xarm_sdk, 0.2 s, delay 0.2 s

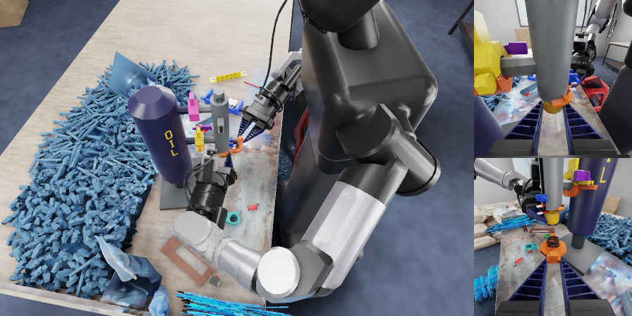R 234 -70 153, 62 76 -18, 77 -63 0, 24. L 299 11 193, -25 -96 -13, -97 25 1, 34. Camera 278 469 887, -3 -53 -85, -100 5 0
right.set_servo_cartesian([234.4, -70.5, 153.0, 178.8, -79.7, 51.9])
right.set_gripper_position(196)
left.set_servo_cartesian([298.7, 10.8, 193.0, 176.5, -82.4, -100.8])
left.set_gripper_position(282)

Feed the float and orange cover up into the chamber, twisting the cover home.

right.set_servo_cartesian([241.1, -62.0, 151.4, 179.2, -79.6, 51.5])
right.set_gripper_position(0)
left.set_servo_cartesian([298.7, 10.9, 199.0, 179.5, -82.5, -104.0])
left.set_gripper_position(0)
